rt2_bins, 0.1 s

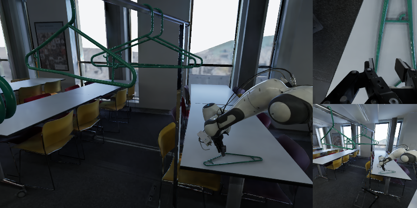R 664 -193 91, -14 -31 -94, 91 -41 0, 42. Camera 56 728 710, 79 -55 -28, -57 -82 1

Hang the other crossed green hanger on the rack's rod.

0 128 128 124 127 128 128 133
